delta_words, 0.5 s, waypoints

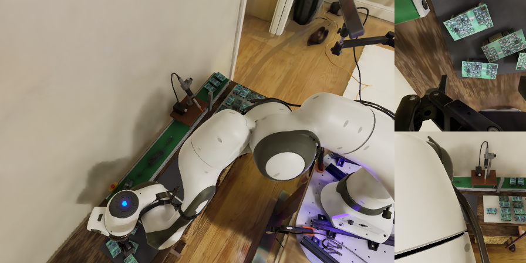R -284 902 94, -31 94 -13, 62 10 -78, 88. Camera 993, 0 86 51, 100 0 0

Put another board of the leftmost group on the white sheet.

R left 25 down 23 near 20 tipnear 1 tipleft 1
